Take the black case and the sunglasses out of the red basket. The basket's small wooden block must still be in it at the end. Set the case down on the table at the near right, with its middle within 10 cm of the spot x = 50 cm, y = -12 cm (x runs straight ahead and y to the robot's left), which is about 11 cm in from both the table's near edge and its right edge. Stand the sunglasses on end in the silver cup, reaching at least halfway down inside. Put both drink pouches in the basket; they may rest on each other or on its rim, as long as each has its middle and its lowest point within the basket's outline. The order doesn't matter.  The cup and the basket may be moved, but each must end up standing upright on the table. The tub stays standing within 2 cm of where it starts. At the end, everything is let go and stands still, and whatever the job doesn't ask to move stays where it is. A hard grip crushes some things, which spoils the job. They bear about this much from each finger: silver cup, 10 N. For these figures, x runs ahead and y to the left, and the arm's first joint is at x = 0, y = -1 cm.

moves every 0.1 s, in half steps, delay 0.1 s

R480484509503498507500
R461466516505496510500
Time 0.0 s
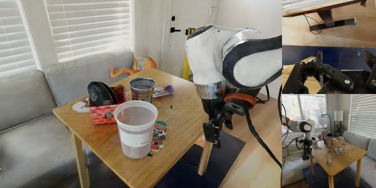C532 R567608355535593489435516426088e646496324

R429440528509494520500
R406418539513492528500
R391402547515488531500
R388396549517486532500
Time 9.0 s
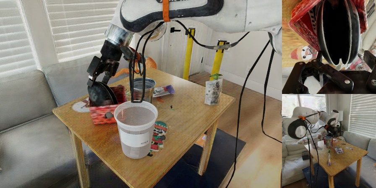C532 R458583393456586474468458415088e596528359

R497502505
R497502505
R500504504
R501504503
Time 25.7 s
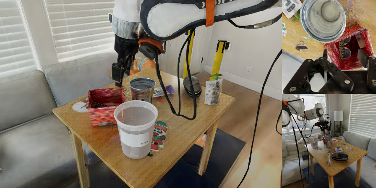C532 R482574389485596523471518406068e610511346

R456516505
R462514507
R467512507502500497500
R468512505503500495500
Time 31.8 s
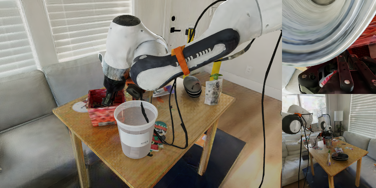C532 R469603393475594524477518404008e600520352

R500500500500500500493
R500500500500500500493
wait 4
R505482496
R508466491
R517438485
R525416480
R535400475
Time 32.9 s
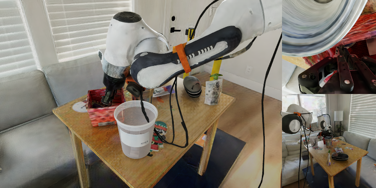C532 R468598392473593524477518404008e602518351

R540392471
R543384470496500495493
R543376470497500493493
R544366472496500495493
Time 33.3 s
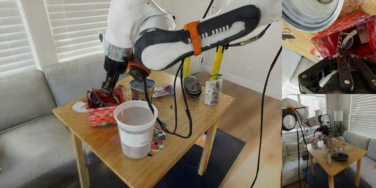C532 R472582389473593525476519405008e607513348

R544356469496498495493
R550356459496498495493
R559358450496498495493
R572368440496498495493
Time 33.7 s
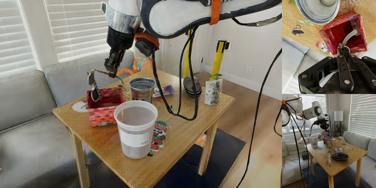C532 R478561384474593526475519405008e613508343

R582376432496500495493
R594408439494506494493
R602440449494514494493
R608468458494520494493
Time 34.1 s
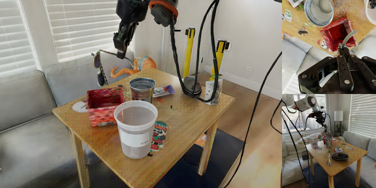C532 R488544376475593526473519406008e621503337

R587488473494518494493
R590506482493524496493
R597518489493530496493
R608526491492536495493
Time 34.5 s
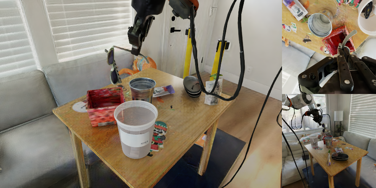C532 R498543373479594528464519409008e629499332

R614530493493538496493
R617534492492540497493
R613534494492540497493
R612538496492540497493
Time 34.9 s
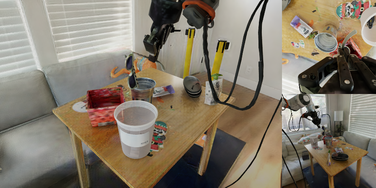C532 R512549373486595529449519416008e637497327

R609540497492542497493
R603540495494540498493
R603542492493540500493
R601544491493540500493
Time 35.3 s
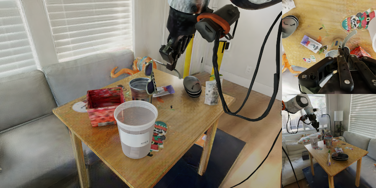C532 R525556374494595530434519427008e645496321

R599542490493540500493
R596546488493540500493
R594548484493540500493
R594550480492540502493
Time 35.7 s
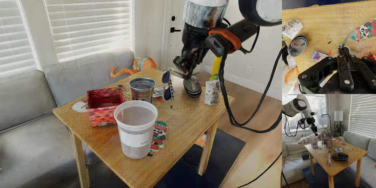C532 R538564374501596529422520440008e651496317

R583558475492538502493
R574564469492536502493
R558564469493532503493
R528556501493524503493
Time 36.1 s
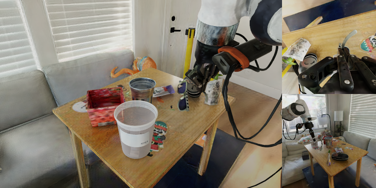C532 R549574371508596527413520454008e655497313

R503546533495518504493
R491528540495512504493
R478524557495508504493
R467522567496504502493
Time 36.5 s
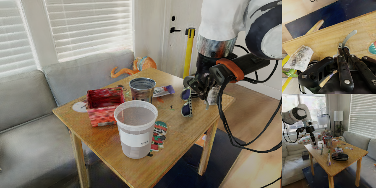C532 R550580376509596525410519460008e654497314

R468516560
R464524563
R461532568
R462544566
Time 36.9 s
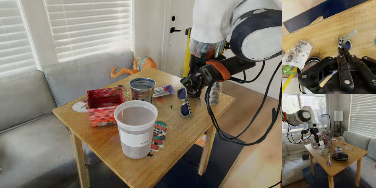C532 R546584385508596526410518461008e649496319

R464552560
R470538543
R475538531
R479534525
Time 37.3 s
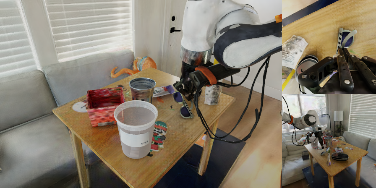C532 R543593392509597525410518460008e643496325

R484528521
R486526517
R490524515
R492522512
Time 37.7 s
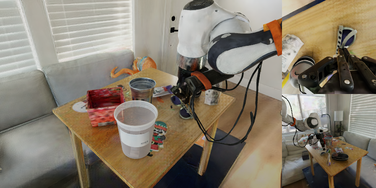C532 R542597393509597524411518459008e640497328

R493518510
R496516509
R497516508
R497516508
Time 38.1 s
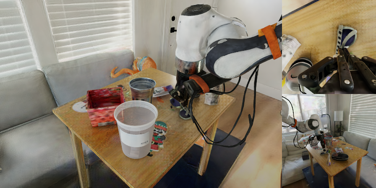C532 R541600394509597524411518459008e639497330

R497518508
R497514508
R498508506
R498504506
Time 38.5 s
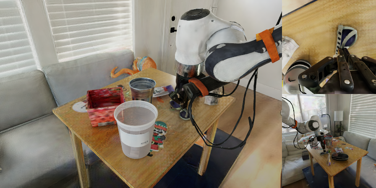C532 R541603394509597524411518459008e638497330

R500500507
R500500507
R500500507
R498500506
R498500503
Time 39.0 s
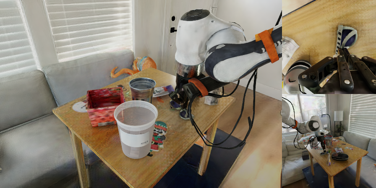C532 R541603395508597524410518460008e638497330

hold
R496498500
R497498498
R497498498
R497498498
R497498498
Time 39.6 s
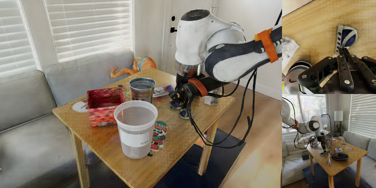C532 R541603395508597524410518460008e638497331

hold
hold
hold
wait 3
R500498500500502500516
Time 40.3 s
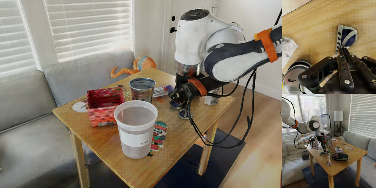C532 R541603395508597524410517460008e638497331

R501496498500502500516
R499496502492502497515
R500496504483502496506
R498498511468502494500
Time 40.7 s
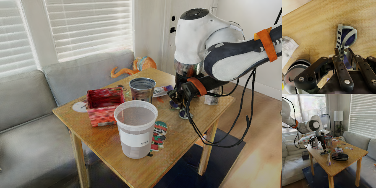C532 R541602395509597523409517462023e637497332

R494498513458502492500
R491500518451500492500
R485500519448500492500
R483500520446500491500
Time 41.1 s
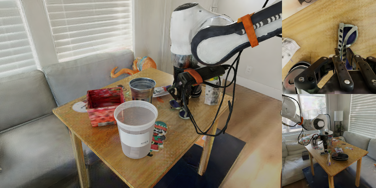C532 R541602397513599502409513461023e632499339

R481498519445500493500
R478498519444500495500
R478496519444500495500
R477494521444500495500
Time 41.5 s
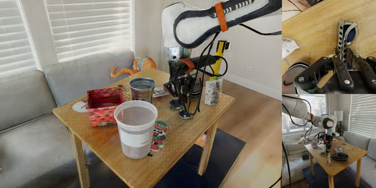C532 R541602400518596477408509461023e624505350

R476492523443502496500
R474490521444502498500
R476488523449502498500
R478488516463500502500
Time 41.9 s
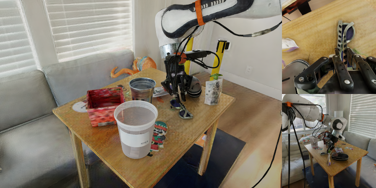C532 R540602403522586454407504463023e616514362

R477492514469498504500
R480492509473498504500
R483494504480498506500
R486498503484498506500
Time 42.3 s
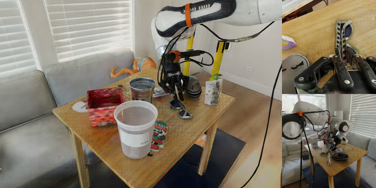C532 R538604405524580444407502463023e612522370

R490496501488498507500
R493490500491498506500
R494486498493498507500
R495484497493498507500
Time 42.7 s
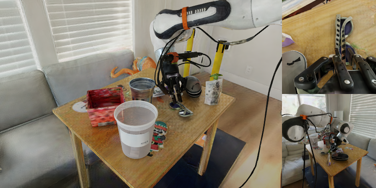C532 R538605405524579443407501463023e610524372

R496484495493498507500
R496484495493498507500
R497486498494500506500
R498490499495500504500
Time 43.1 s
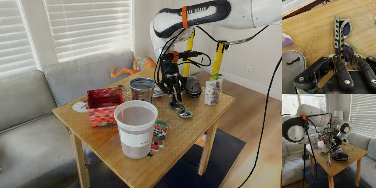C532 R537604405523578442407499462023e611525372

R500494500
hold
hold
R499502497
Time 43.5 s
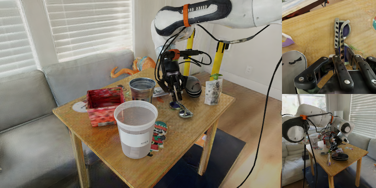C532 R537603405522577441407497462023e611525373

hold
hold
hold
hold
R500500500502500501477
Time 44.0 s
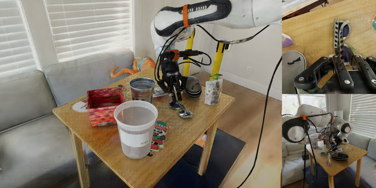C532 R537603405522577440408497462023e611525373

R500500500502500501477
R500500500502500501480
R500500500502500501490
R500500500502500501492
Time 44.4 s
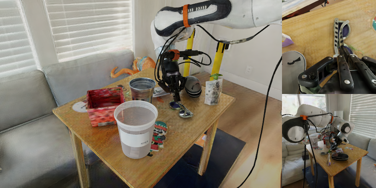C532 R537603405522577440408497462008e611525373

R500500500502500501492
R500500500502500501492
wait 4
R503488495511500502492
R505476492518500505492
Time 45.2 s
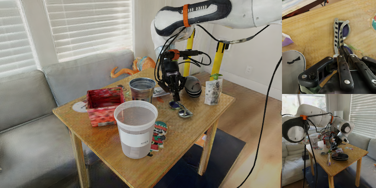C532 R537603405521578441407496462008e612523371

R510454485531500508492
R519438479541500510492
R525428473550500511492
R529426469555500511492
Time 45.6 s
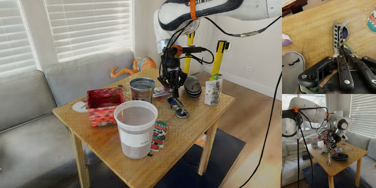C532 R535596404514588454408495462008e618514363

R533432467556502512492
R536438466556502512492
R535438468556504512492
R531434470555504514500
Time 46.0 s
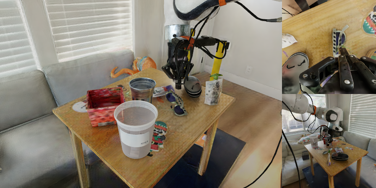C532 R536584400506598480408497460000e629502345

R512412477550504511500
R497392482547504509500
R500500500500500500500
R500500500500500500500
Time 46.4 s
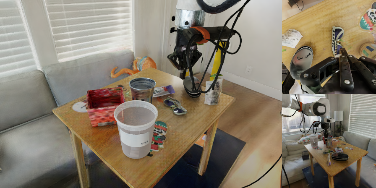C532 R537570396499600501409500459000e638497333

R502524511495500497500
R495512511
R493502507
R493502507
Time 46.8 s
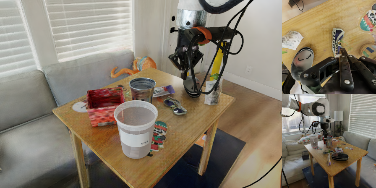C532 R538573396500600499408500460000e639497332

R493502507
R489512517491498496523
R488524523483500494523
R481542533468500487520
R476552537456500483511
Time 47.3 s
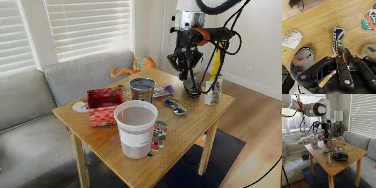C532 R538576398503600495409500460021e635499337

R470560543448498481500
R464562548444498480500
R463562550442498479500
R460558551444500480500
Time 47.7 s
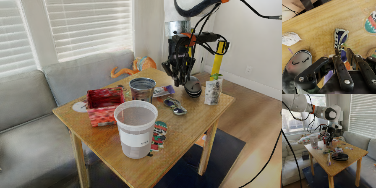C532 R536586404513595471409500459023e623507353

R464552545449500484500
R464546541455500485500
R472526529468500491500
R477522521477500495500
